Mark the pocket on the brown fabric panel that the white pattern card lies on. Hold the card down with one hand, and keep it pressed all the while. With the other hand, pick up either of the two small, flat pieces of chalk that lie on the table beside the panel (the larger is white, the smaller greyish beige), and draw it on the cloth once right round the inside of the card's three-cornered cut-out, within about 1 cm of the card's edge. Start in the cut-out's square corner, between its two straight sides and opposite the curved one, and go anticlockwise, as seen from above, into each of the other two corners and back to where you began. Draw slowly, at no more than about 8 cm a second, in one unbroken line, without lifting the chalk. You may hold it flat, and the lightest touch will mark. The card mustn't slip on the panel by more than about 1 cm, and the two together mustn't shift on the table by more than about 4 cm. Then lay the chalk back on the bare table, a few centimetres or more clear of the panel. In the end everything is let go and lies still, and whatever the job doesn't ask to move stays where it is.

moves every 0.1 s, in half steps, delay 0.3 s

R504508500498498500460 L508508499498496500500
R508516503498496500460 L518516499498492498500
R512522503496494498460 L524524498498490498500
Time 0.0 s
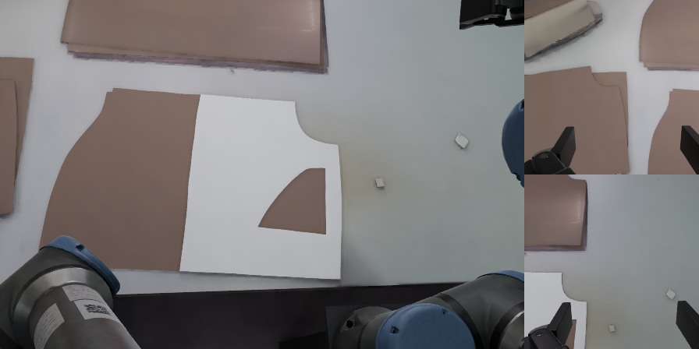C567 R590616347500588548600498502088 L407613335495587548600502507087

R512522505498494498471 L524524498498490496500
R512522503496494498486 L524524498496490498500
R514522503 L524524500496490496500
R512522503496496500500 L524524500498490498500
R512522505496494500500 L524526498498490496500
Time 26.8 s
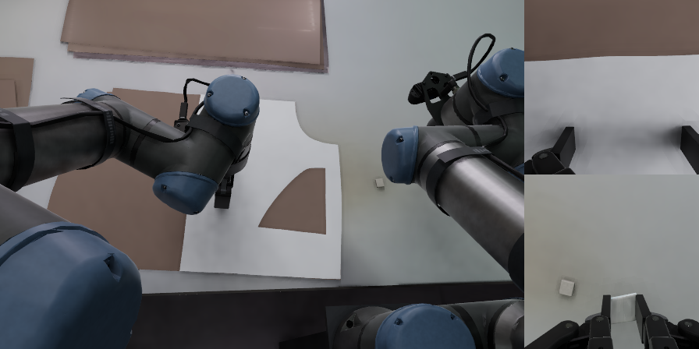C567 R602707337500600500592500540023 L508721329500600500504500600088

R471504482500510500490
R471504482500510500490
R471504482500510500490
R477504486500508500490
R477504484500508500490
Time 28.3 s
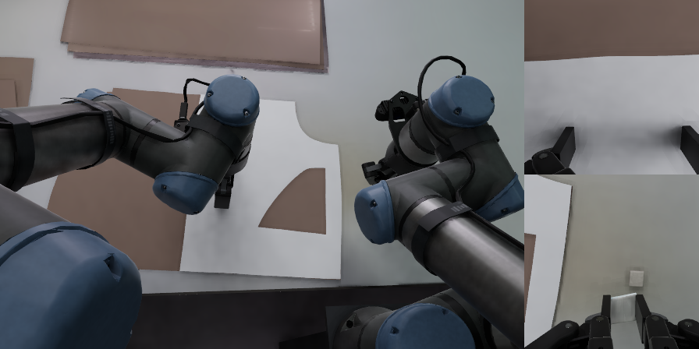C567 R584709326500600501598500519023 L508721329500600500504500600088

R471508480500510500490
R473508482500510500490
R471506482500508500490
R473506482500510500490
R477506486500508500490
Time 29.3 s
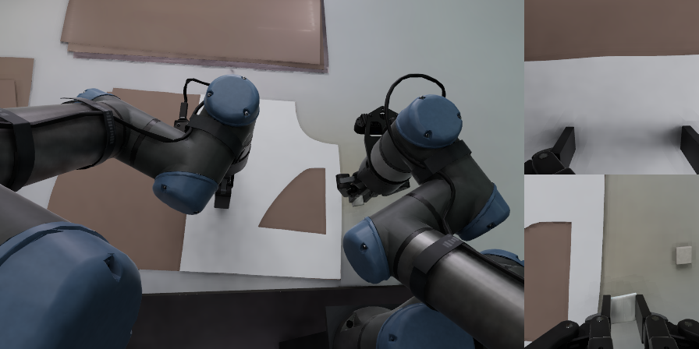C567 R572712319500600500600500505023 L508721329500600500504500600088

R475510482500508500490
R475510482500510500490
R477508486500508500490
R479506487
R483508487
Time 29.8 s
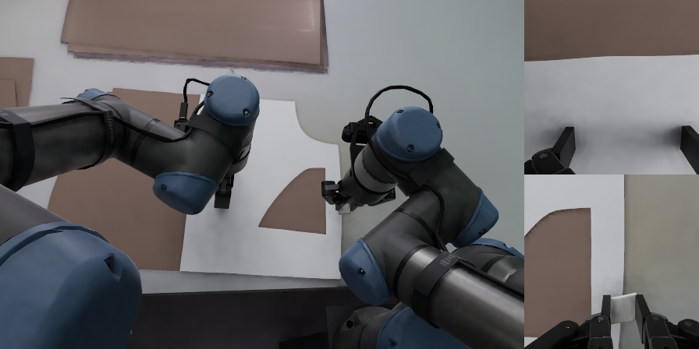C567 R566713315500600501600500498023 L508721329500600500504500600088

R483508489
R485506491
R487506491
R487506491
R489506491
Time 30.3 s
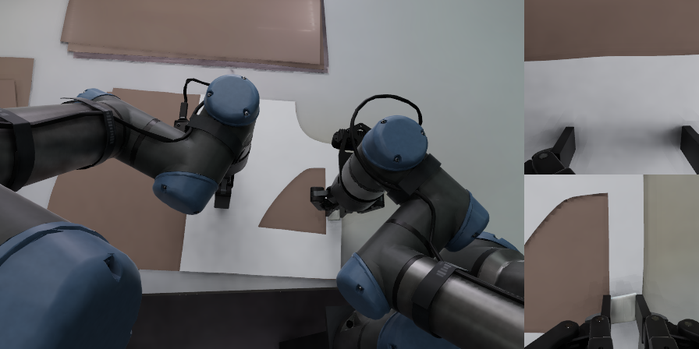C567 R562715313500600501600500496023 L508721329500600500504500600088

R488504493
R492504493
R492504495
R492504495
R492504495
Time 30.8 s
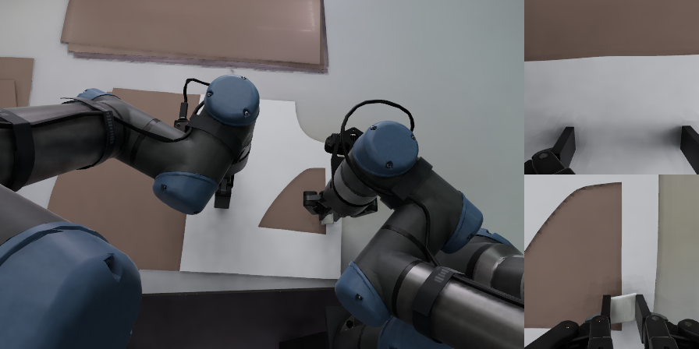C567 R559715311500600501600500496023 L508721329500600500504500600088

R494504496
R496504496
R496504496
R496504496
R496502496
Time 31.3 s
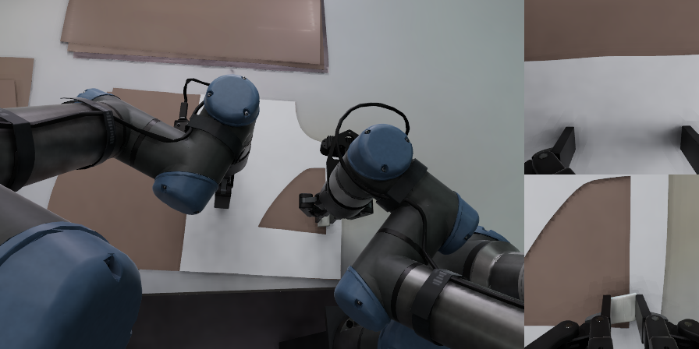C567 R557716310500600501600500496023 L508721329500600500504500600088

R496502498
R496502498
R496504496
R496504496
R496504496
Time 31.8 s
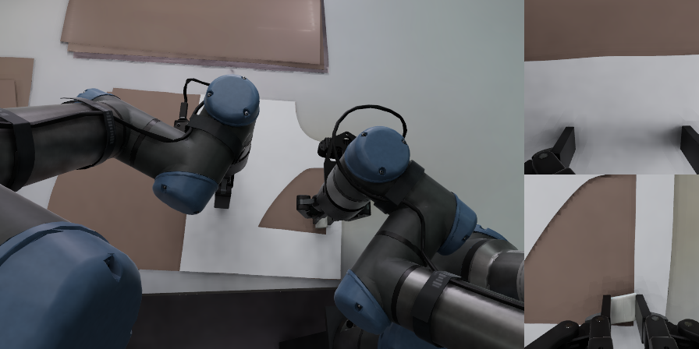C567 R556716309500600501600500496023 L508721329500600500504500600088

R496502498
R496502498
R496502498
hold
hold
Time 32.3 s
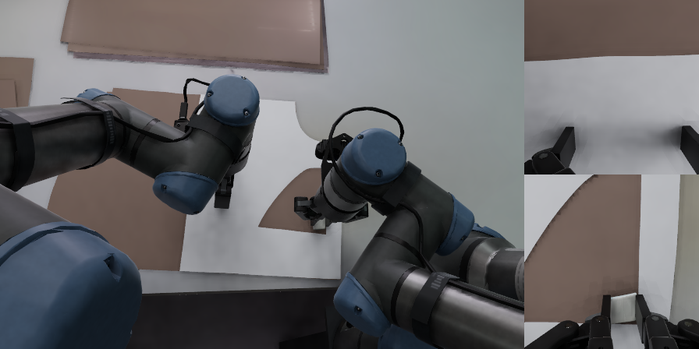C567 R555717309500600501600500496023 L508721329500600500504500600088

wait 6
R498502500
R496504498
R494504498
R496502498
R498502500
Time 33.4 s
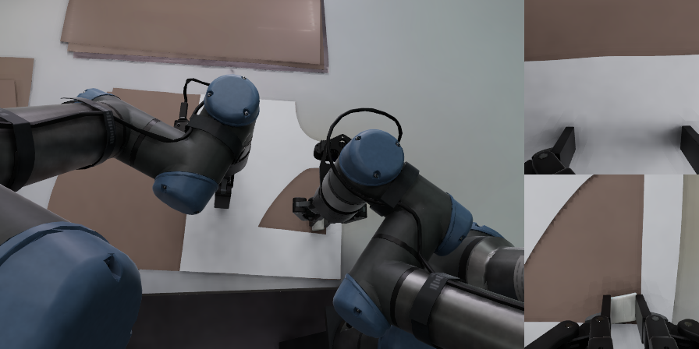C567 R555717308500600501600500496023 L508721329500600500504500600088

R500504500
R500504500
hold
R500502500
hold
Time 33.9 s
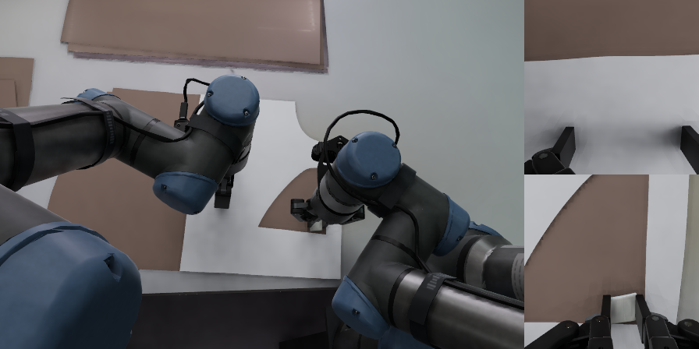C567 R554718308500600501600500496023 L508721329500600500504500600088

R502502498
R502500500
R502500502
R500500506
R500500506
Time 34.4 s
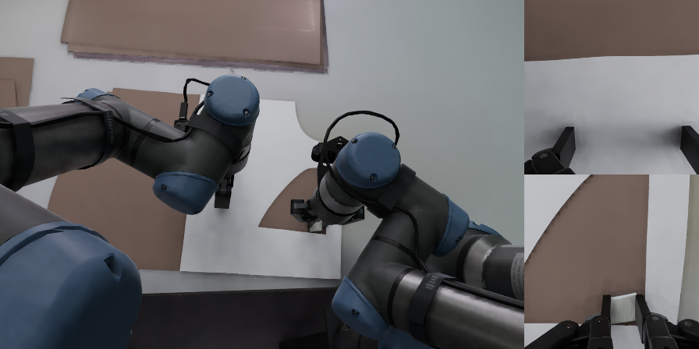C567 R554718308500600501600500496023 L508721329500600500504500600088

R497500508
R500500506
R497500508
R500498504
hold
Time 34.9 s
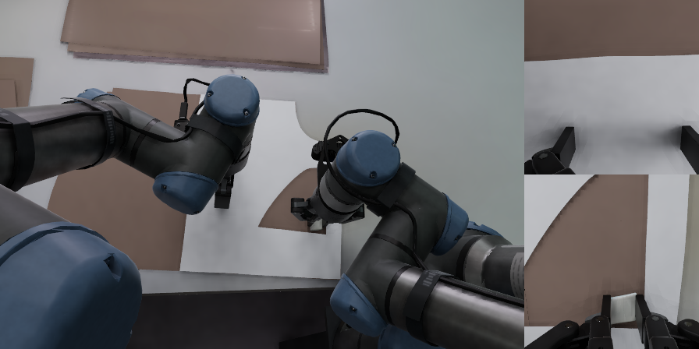C567 R554718309500600501600500496023 L508721329500600500504500600088

hold
hold
hold
hold
hold
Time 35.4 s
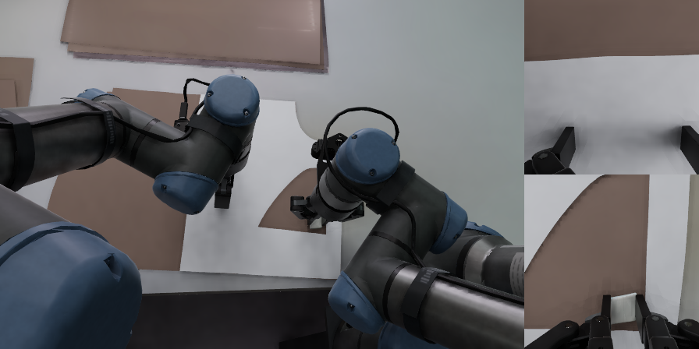C567 R554718310500600501600500496023 L508721329500600500504500600088

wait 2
R499502512
R500502524
R500502528
R502500528
R502500528
R502500526
R500500526498500500490
R500500528
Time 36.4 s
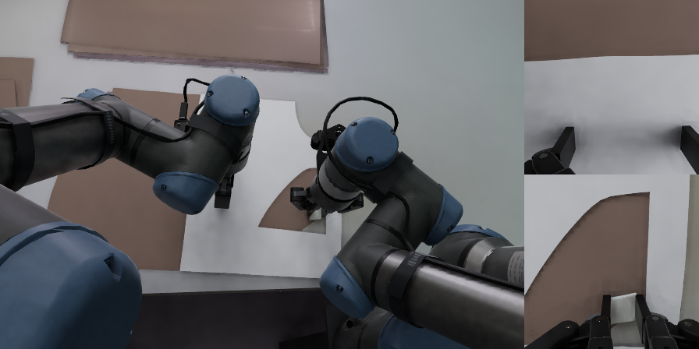C567 R554718315500600501600500496023 L508721329500600500504500600088

R500500526
R502502526
R502500528
R500500526
R500500526
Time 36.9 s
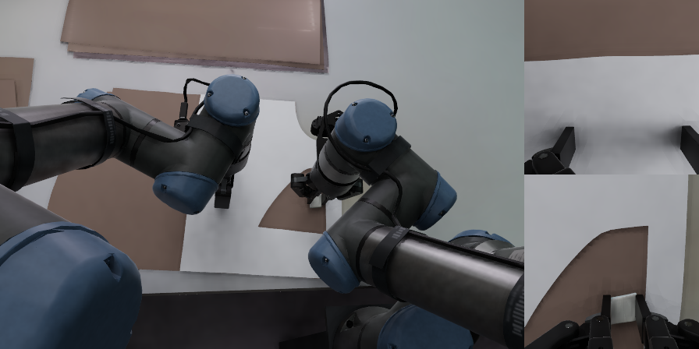C567 R555718321500600500600500496023 L508721329500600500504500600088

R500500528
R500500528
R500500526
R500500528
R502500526
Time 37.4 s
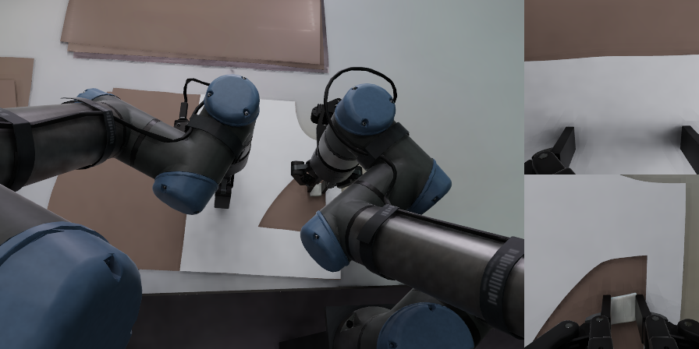C567 R555718328500600500600500496023 L508721329500600500504500600088

R503500522
R503502520
R501500514
R501500508
R494500496498504500490
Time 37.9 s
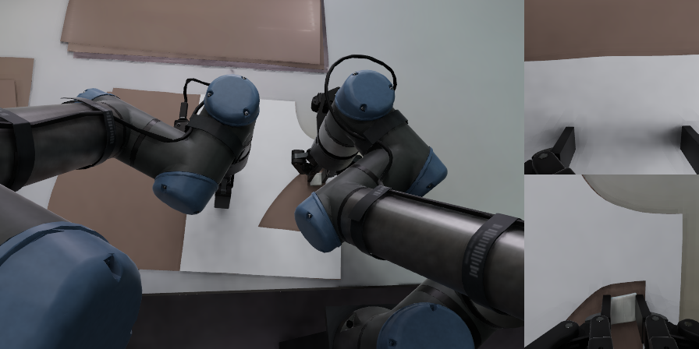C567 R555718333500600500600500496023 L508721329500600500504500600088

R489500491498506500490
R479502483498510500490
R475502478500512500490
R479502481500512500490
R481500481500512500490
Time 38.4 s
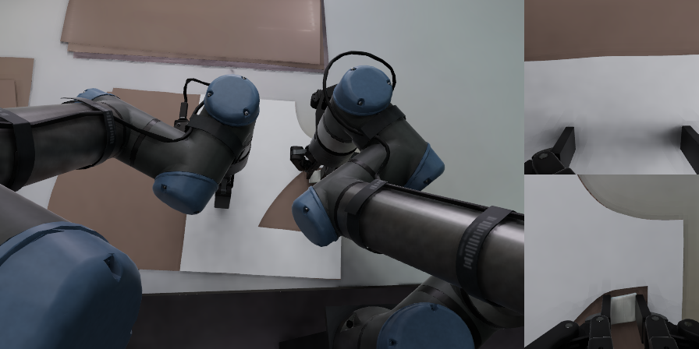C567 R554718333500600499600499493023 L508721329500600500504500600088

R479500479500514500490
R481500479500512500490
R481502481500512500490
R481502481500512500490
R481502481500512500490
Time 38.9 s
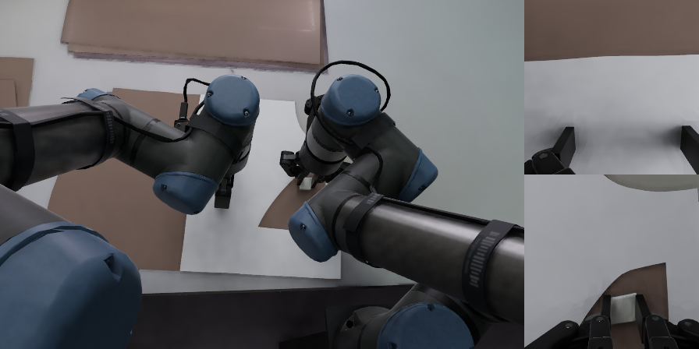C567 R549718328501600499598499482023 L508721329500600500504500600088

R481500479500512500490
R482500477500512500490
R483500479500512500490
R483502479500512500490
R482502477500512500490
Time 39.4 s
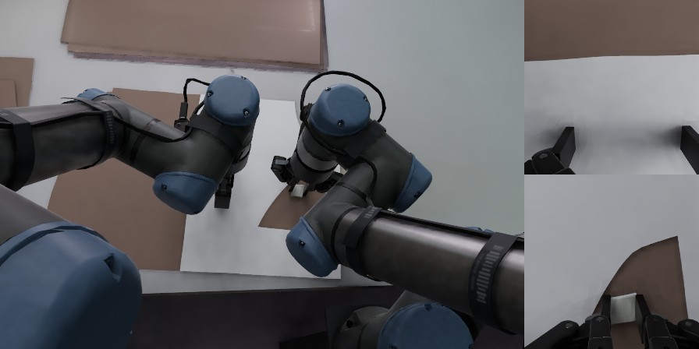C567 R545718324500600500596499473023 L508721329500600500504500600088

R482502477500512500490
R482500477500512502490
R482500477500514500490
R484500477500510500490
R484502477500512500490
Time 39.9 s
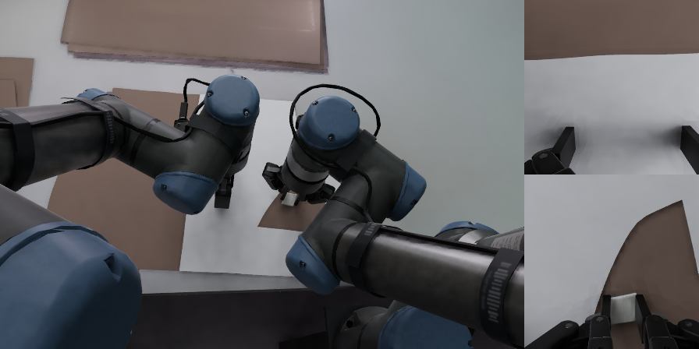C567 R541718320500600500593500464023 L508721329500600500504500600088

R484502477500512500490
R483502479500512500490
R484500477500506500490
R484500475
R484500475
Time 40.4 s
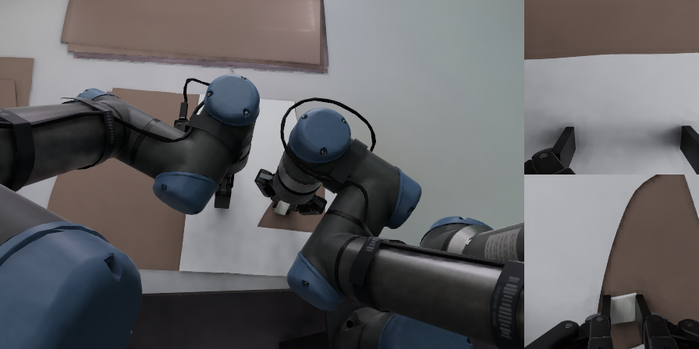C567 R537718315501600500589500455023 L508721329500600500504500600088

R489502481
R489502483
R493502487
R495500492
R508500497500496500490
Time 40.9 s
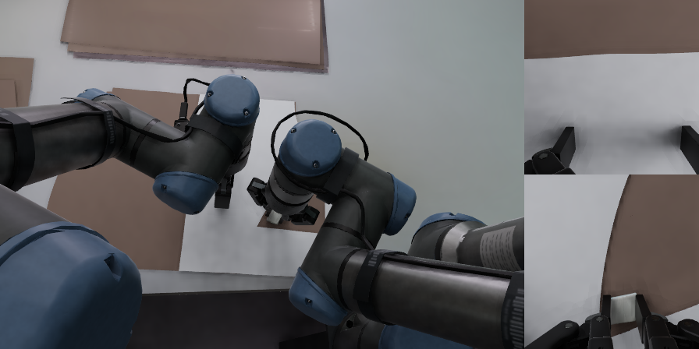C567 R534718311500600501589500454023 L508721329500600500504500600088

R516500497500490500490
R526502498500478500490
R530502496500472498490
R526502496500476498490
R528502494500476498490
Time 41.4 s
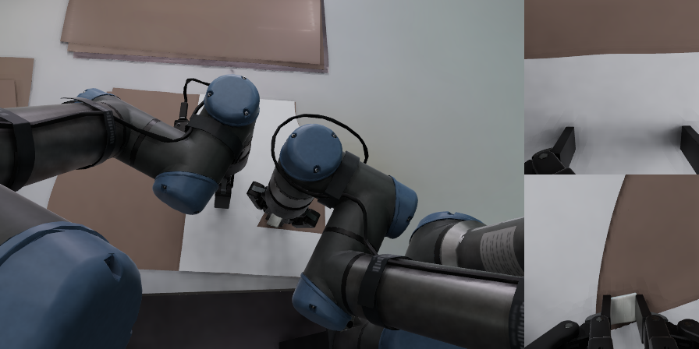C567 R535718310500600501592500460023 L508721329500600500504500600088

R528502496500476500490
R526502496500478500490
R524502498500488500490
R524502496500494500490
R528500496
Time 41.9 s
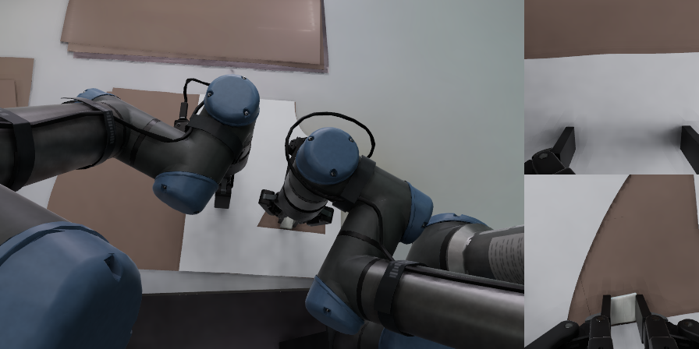C567 R541718309500600501598500479023 L508721329500600500504500600088

R518500497
R516502497500498498490
R516502497
R520502497500496500490
R518502499
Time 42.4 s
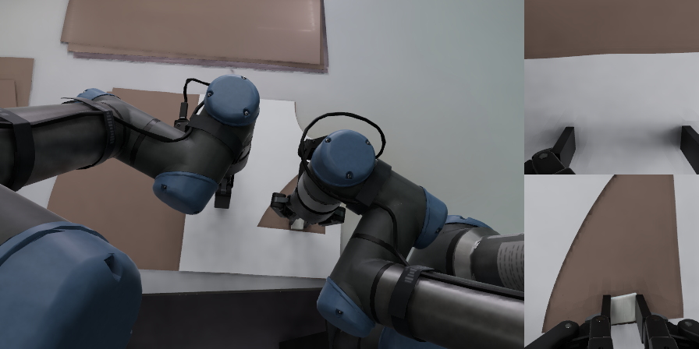C567 R545718309500600501598500482023 L508721329500600500504500600088

R514502499
R512500499500496498490
R512500497500494498490
R512502499500492500490
R510502499500492500490
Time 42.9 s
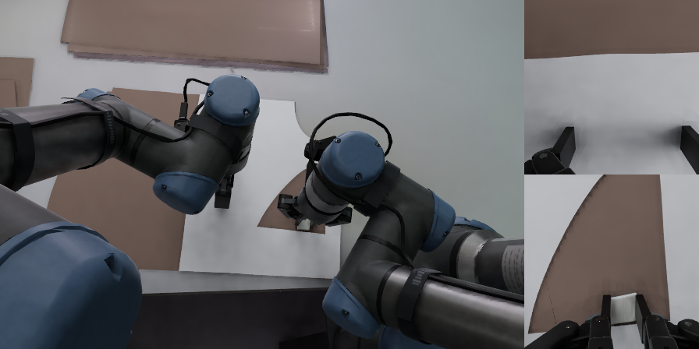C567 R549718309500600501599500484023 L508721329500600500504500600088

R510502499500494500490
R510500499500494500490 L498502498
R510502499
R508502499500496500490 L498502498
R506502498 L498502498
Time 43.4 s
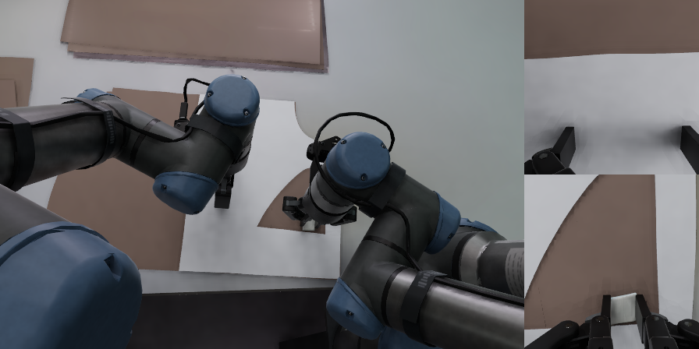C567 R551718308500600502599500489023 L508721329500600500504500600088

R506500498500496498490 L498502498
R506500498 L498502498
R506500498500496500490 L498502498
R506502498 L498502498
R506502498500496500490 L498502498
